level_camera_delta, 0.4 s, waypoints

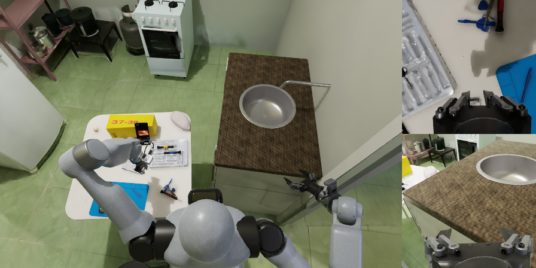R 426 1075 421, -37 58 73, 90 1 44, 90. L -342 1243 509, 0 100 1, -37 1 -93, 26. Camera 1317, -1 85 52, 100 2 0

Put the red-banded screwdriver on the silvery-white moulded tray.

L613502390499505500501
